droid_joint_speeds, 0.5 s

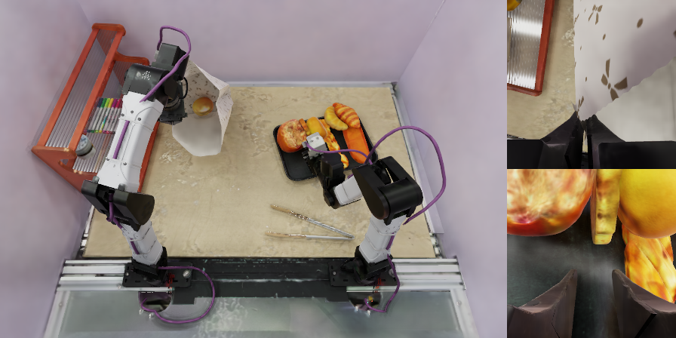R joints 20 107 28 58 9 -18, 406 -202 31, 92 16 -36, 29 -90 34, 34. L joints -17 103 124 -85 -19 -20, 363 243 294, 49 20 -85, 17 -98 -13, 4. Camera -155 24 977, 47 -1 -88, -1 -100 0

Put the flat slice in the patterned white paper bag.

[0.00, 0.11, 0.15, -0.04, 0.00, 0.01, 0.68, 0.00, 0.00, 0.00, 0.00, 0.00, 0.00, 1.00]
